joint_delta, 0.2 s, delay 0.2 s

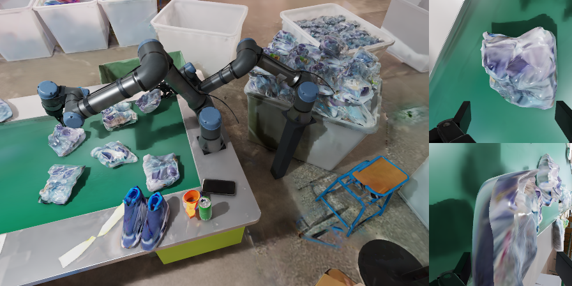R joints -26 -152 -65 5 111 -103, 447 538 90, 2 87 -49, 1 49 87, 87. L joints -3 -122 -77 -51 67 136, 284 1062 210, 41 29 -86, -71 -50 -50, 87. Camera -853 612 1112, 59 -23 -77, -36 -93 0

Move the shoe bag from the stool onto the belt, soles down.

R499541460423481474501 L500500500500500500501
